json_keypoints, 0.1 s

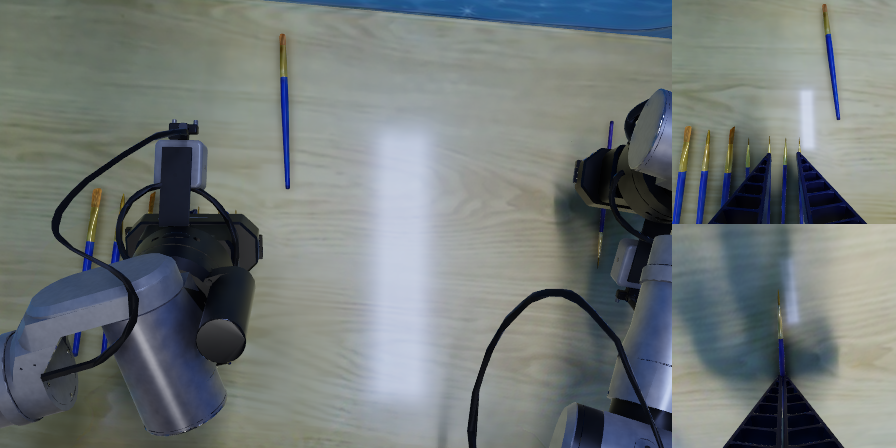R 456 -336 12, 1 1 -100, 5 100 1, 4. L 381 82 63, 51 5 -86, 10 -100 0, 27. Camera 244 -62 971, 15 2 -99, 10 -99 0
{"right": {"points": [454.9, -336.9, 132.3, 455.5, -347.5, 12.2, 456.7, -323.7, 12.4]}, "left": {"points": [318.9, 76.3, 166.1, 383.0, 58.8, 63.4, 378.4, 105.7, 63.3]}}

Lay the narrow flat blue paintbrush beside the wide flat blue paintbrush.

{"right": {"points": [451.2, -332.5, 162.8, 451.4, -342.2, 42.8, 452.3, -322.3, 42.8]}, "left": {"points": [363.3, 36.4, 160.6, 432.1, 21.4, 60.7, 426.4, 68.2, 60.7]}}
